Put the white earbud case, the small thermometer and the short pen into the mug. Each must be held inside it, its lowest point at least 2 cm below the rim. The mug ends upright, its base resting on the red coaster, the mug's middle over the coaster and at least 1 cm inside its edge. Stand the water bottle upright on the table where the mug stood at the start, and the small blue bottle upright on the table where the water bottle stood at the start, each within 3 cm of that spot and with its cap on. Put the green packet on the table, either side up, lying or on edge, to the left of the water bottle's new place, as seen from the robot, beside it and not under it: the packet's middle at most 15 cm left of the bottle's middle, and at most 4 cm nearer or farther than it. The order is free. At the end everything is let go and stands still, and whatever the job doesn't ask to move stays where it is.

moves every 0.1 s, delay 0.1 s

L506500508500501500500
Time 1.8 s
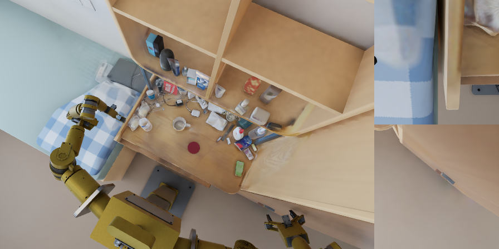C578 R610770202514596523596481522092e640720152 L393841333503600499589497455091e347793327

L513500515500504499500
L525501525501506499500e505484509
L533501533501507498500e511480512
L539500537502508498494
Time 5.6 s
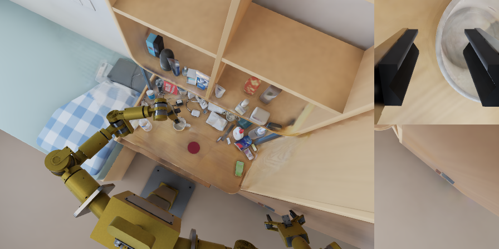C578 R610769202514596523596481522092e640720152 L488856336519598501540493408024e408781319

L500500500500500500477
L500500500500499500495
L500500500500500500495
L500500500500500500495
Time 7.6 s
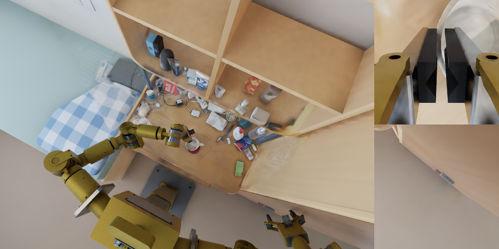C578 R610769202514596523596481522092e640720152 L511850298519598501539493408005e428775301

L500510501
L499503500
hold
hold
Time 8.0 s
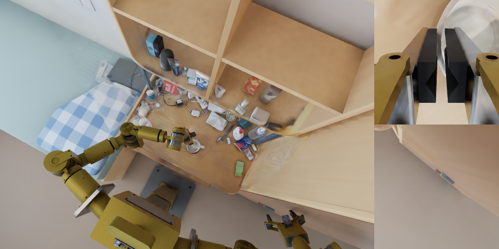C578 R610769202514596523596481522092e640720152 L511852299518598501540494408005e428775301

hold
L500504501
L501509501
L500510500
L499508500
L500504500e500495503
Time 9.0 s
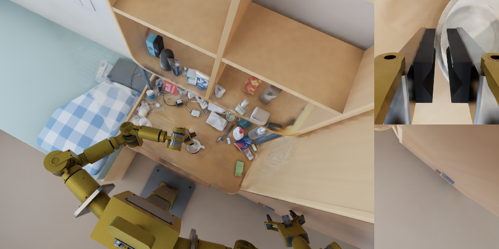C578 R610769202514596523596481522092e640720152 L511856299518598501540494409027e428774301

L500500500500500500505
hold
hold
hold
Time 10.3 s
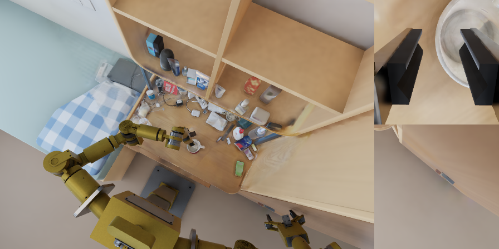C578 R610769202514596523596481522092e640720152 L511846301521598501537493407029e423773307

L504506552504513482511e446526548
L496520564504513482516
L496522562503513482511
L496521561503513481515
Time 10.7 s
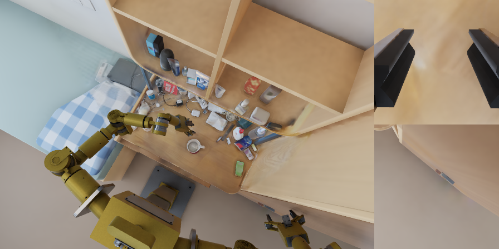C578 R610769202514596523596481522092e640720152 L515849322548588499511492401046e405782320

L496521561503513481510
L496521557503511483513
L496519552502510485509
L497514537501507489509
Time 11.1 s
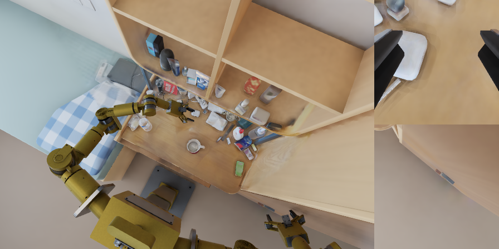C578 R610769202514596523596481522092e640720152 L515857346570571490487499401062e389791324

L499508526500503493505
L501503511500502496500
L501501503
hold
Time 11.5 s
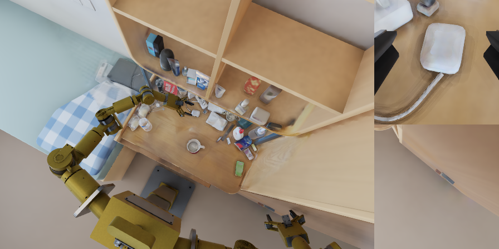C578 R610769202514596523596481522092e640720152 L514858351573567489485500401065e389792324

hold
hold
L504506499
L509511498
L513516495
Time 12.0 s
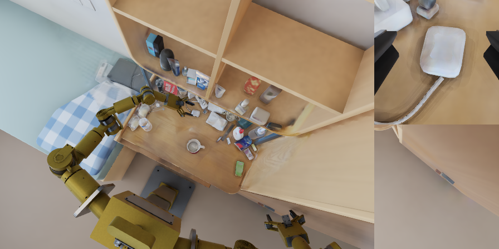C578 R610769202514596523596481522092e640720152 L516860351573567489484500401065e391792323

L514519494
L512517495
L509514496
L505507498
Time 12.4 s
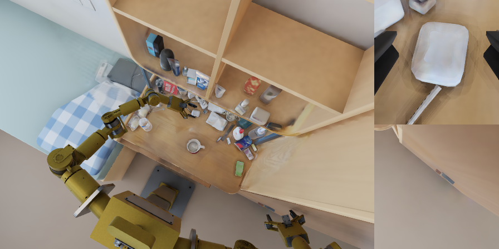C578 R610769202514596523596481522092e640720152 L521868349573567488484500401065e398792319

L502502498
hold
hold
L500503501500499501500
L501505501
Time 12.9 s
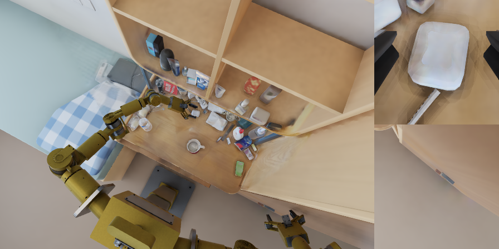C578 R610769202514596523596481522092e640720152 L521868349573567489485500401065e400792318

L502506500
L502506500
L502503500
hold
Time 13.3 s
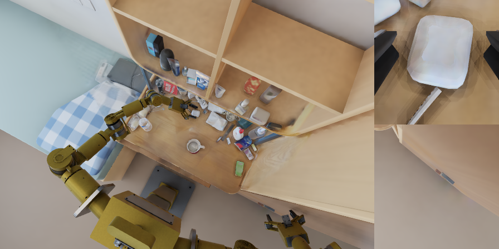C578 R610769202514596523596481522092e640720152 L521871349573568489485500401065e401792318

L501500500500499499469
L500500499500500499469
L498501499500500500478
L500500501499499500489
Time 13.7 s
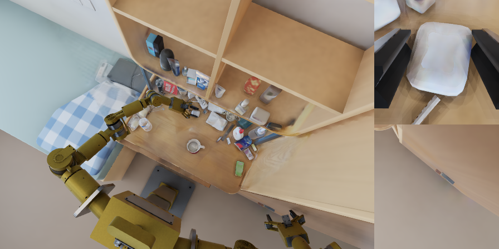C578 R610769202514596523596481522092e640720152 L522870349573567489486500401046e401793317

L500500500500500500489e502499500
L501499500500500500489
hold
hold
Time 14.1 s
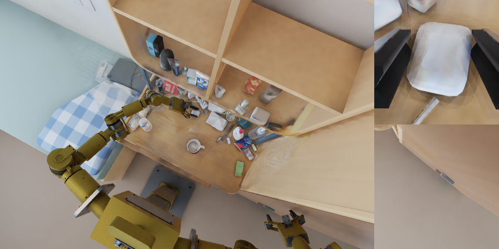C578 R610769202514596523596481522092e640720152 L522870349573567489486500401045e401792318

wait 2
L500491500
L500482500
L498469494501500502490
L498460488501500504490
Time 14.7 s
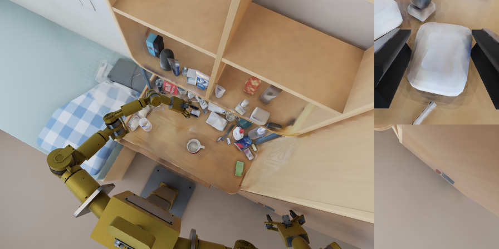C578 R610769202514596523596481522092e640720152 L522861347572569489487498401045e398790321

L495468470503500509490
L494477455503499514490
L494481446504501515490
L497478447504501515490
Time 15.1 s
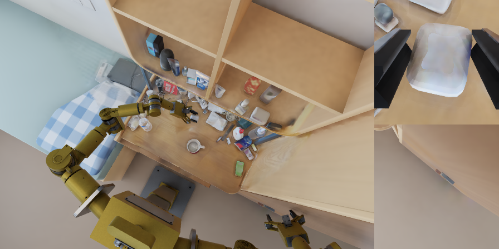C578 R610769202514596523596481522092e640720152 L519853332559581492490498401045e399784323

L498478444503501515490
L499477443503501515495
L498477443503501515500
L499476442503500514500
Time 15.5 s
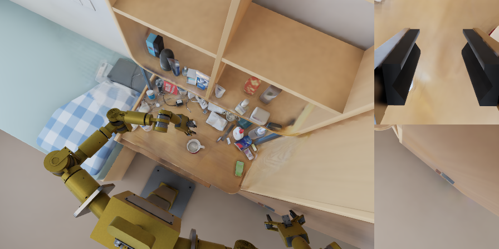C578 R610769202514596523596481522092e640720152 L516845309538592495491498400033e412774319

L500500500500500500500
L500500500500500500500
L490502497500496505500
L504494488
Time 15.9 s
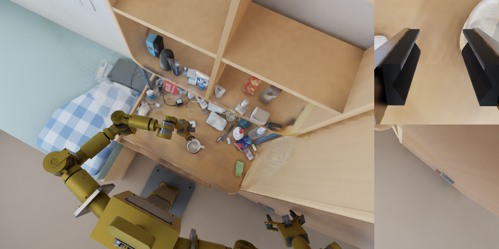C578 R610769202514596523596481522092e640720152 L516843303533594496492498400033e417770315

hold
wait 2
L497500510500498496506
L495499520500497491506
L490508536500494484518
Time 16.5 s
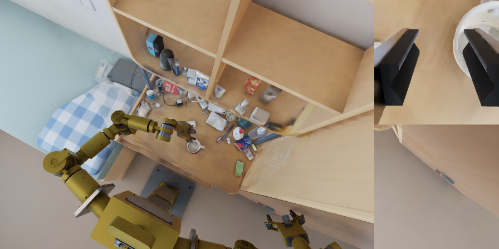C578 R610769202514596523596481522092e640720152 L516842309543590498496500400039e407777319

L487516548500491478515
L481530547500491480520
L480540542500492483512
L484536528499495489512
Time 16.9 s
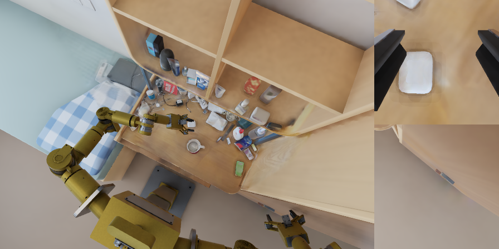C578 R610769202514596523596481522092e640720152 L513850325566575505506501400060e387791324

L486529519499496494506
L495513509500498497500
L496507502
hold
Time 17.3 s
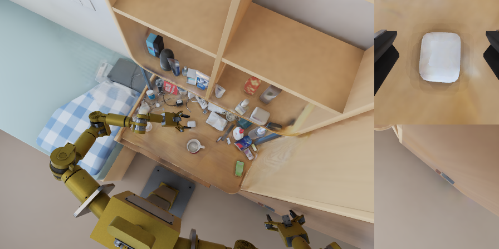C578 R610769202514596523596481522092e640720152 L509857329570571507509501400064e376800322

hold
L502507500500501500500
L505514500500503500500
L506520500499503500500
L507523501499503500500
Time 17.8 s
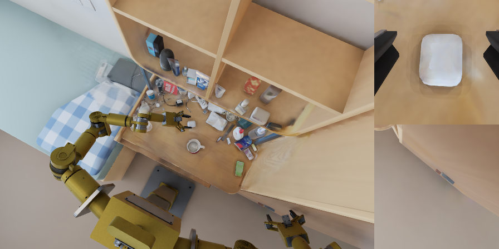C578 R610769202514596523596481522092e640720152 L512862330571571504505500400064e377801322

L506520500
L505516500
L503509499
L501503499
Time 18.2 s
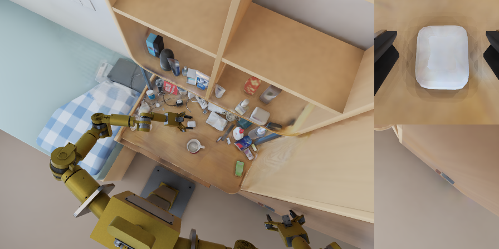C578 R610769202514596523596481522092e640720152 L514867330571571503504500400064e378802320

hold
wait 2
L500503500
L501507500
L501509499
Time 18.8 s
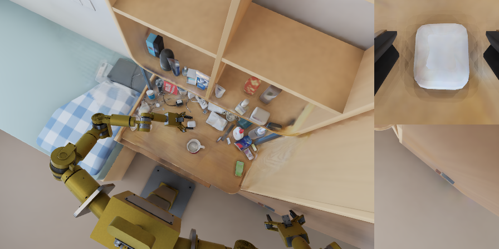C578 R610769202514596523596481522092e640720152 L514869330571571503504500400064e379802320

L501509499
L500506499
hold
L500500499500500500469
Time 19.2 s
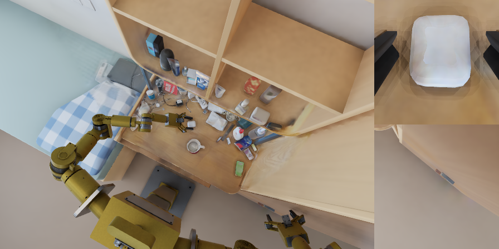C578 R610769202514596523596481522092e640720152 L514871330571571503504500400060e379803319

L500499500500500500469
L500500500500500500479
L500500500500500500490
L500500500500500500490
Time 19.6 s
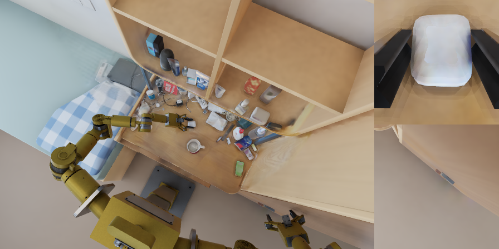C578 R610769202514596523596481522092e640720152 L514871330571571503504500400044e379803320

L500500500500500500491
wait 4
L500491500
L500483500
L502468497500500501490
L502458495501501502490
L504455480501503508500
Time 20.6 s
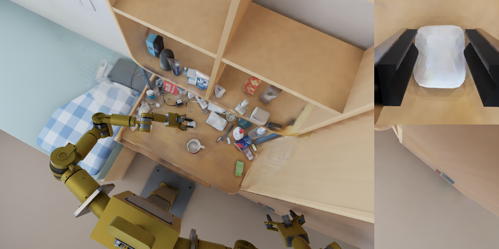C578 R610769202514596523596481522092e640720152 L513860327566575502504500400033e386796322

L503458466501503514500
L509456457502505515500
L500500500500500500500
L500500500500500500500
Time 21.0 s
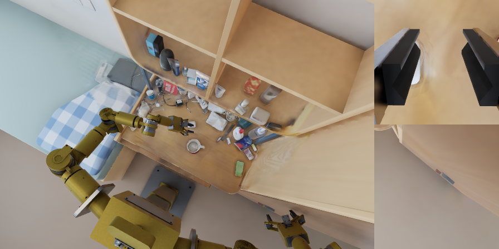C578 R610769202514596523596481522092e640720152 L517848318560580500500500400033e396787323

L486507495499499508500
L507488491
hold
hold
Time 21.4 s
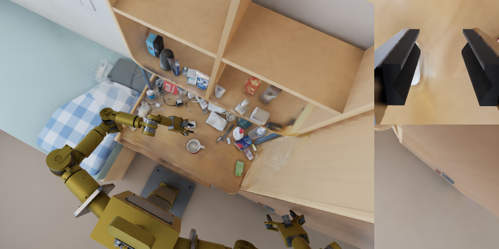C578 R610769202514596523596481522092e640720152 L513850317554584500501500400033e396786323

hold
L499504506500500501509
L498509513500500502509
L497515522500499504523
L497519528501498505518
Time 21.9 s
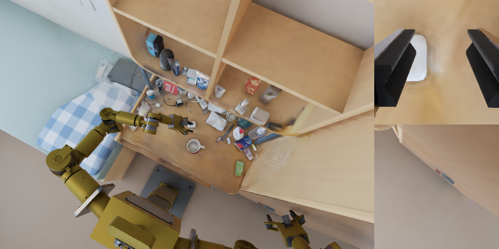C578 R610769202514596523596481522092e640720152 L512854322551586500501500400046e397786323

L498515523501499504520
L498511516500499503511
L500505508500499502507
L500501503
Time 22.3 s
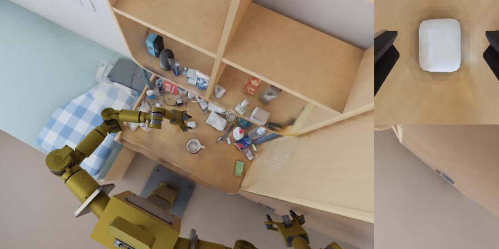C578 R610769202514596523596481522092e640720152 L511859329547588502503500400065e399785323

hold
hold
hold
L501506499
L501513499
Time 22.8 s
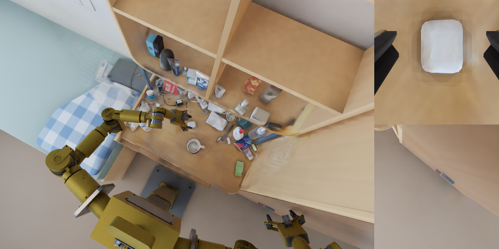C578 R610769202514596523596481522092e640720152 L511859329547588502503501400065e400785322

L501519499
L502521499
L502519498
L501516498
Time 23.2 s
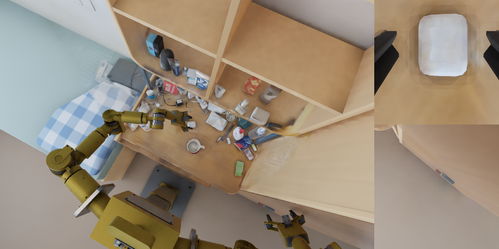C578 R610769202514596523596481522092e640720152 L512868329547588502503501400065e400788321

L500509499
L500503500
hold
hold
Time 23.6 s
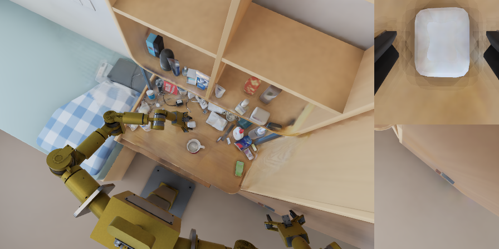C578 R610769202514596523596481522092e640720152 L512869329547588502503501400065e400789320

hold
L500503499
L501506499500499500500
L502507499
L502507499500498500500
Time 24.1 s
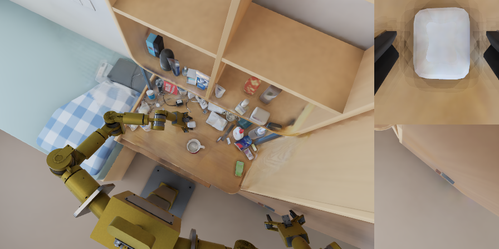C578 R610769202514596523596481522092e640720152 L513871329547588502504501400065e401789319

L501504500
L499502499
L500500500499500500467
L500501500499500500467
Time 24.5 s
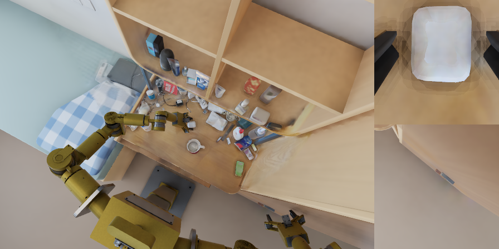C578 R610769202514596523596481522092e640720152 L513872329547588502505500400050e401790319

L500500500500500500477
L500500500500500500489
L500500501500500500489
L500500500500500500488
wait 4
L500489500
L500479500
